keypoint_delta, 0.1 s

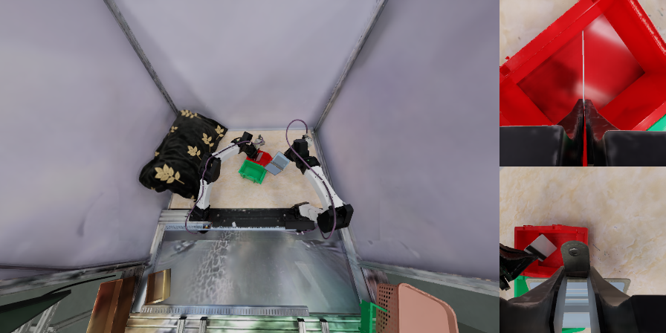R 210 727 499, 1 60 80, 81 47 -36, 20. L 14 892 583, 64 74 21, 44 -13 -89, 0. Camera 972, -3 87 49, 100 4 0

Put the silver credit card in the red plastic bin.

R498498501511500500495490507 L499509498497500505501499497
